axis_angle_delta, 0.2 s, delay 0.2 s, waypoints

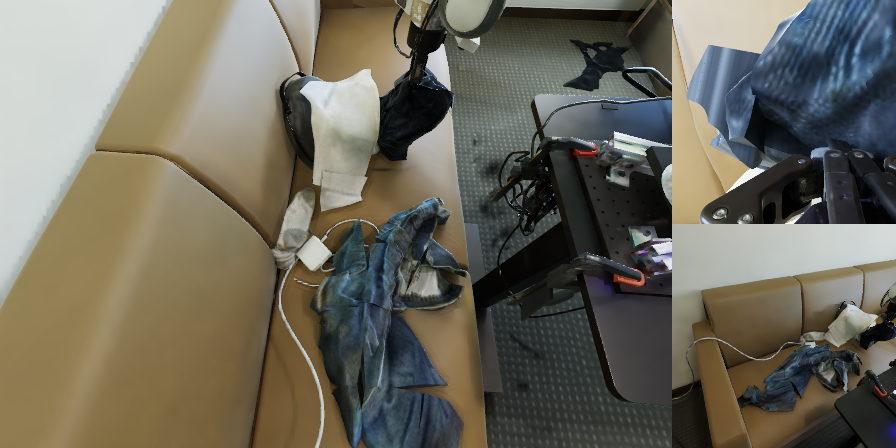R 439 -368 237, 0 -1 -100, 13 99 -1, 0. Camera 568 312 789, 5 -44 -89, -100 -9 -1

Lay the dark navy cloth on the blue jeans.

position: 1.7 -0.7 -1.2; rotation: 0.78 0.62 -0.10 0.5; gripper: 0.1
